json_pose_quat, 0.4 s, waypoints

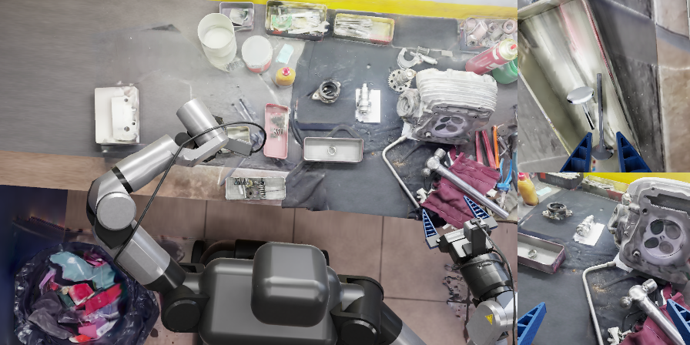R 248 -415 223, 77 30 -57, 39 -92 4, 101. L 379 190 59, -1 1 -100, -98 19 1, 19. Camera 246 44 1403, 4 0 -100, 8 -100 0
{"right": {"position": [0.248, -0.415, 0.223], "rotation": [0.075, -0.866, -0.184, -0.459], "gripper": 0.101}, "left": {"position": [0.379, 0.190, 0.059], "rotation": [0.002, 0.638, -0.770, -0.005], "gripper": 0.019}}

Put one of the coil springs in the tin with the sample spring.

{"left": {"position": [0.349, 0.146, 0.084], "rotation": [-0.001, 0.469, -0.883, -0.001], "gripper": 0.028}}
